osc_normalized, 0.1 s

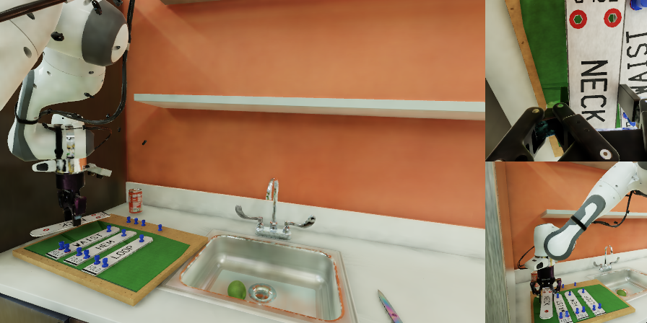R 470 367 189, -1 2 -100, -25 -97 -1, 51. Camera -78 -368 532, 95 28 -16, 29 -96 5

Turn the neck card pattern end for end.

[0.000, 0.000, 0.000, -0.001, 0.006, -0.269, 0.72]
